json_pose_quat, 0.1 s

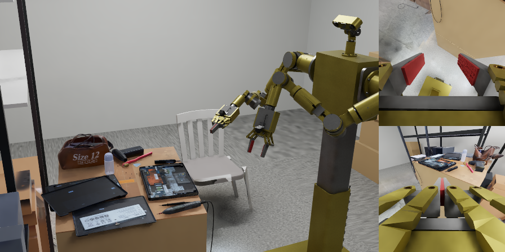R 618 -217 94, 80 51 -31, 54 -84 0, 0. L 557 109 91, 37 16 -91, 40 -92 1, 64. Base. Head 0 43. Camera 1480 1607 852, -35 -87 -34, -93 37 0
{"right": {"position": [0.618, -0.217, 0.094], "rotation": [0.165, -0.778, -0.227, -0.562], "gripper": 0.000}, "left": {"position": [0.557, 0.109, 0.091], "rotation": [0.040, -0.958, -0.200, -0.203], "gripper": 0.064}, "base": [0.000, 0.000, 0.000], "head": [0.001, 0.748]}

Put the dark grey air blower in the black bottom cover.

{"right": {"rotation": [0.165, -0.777, -0.228, -0.562]}, "left": {"position": [0.551, 0.091, 0.110], "rotation": [0.042, -0.958, -0.207, -0.196], "gripper": 0.067}}
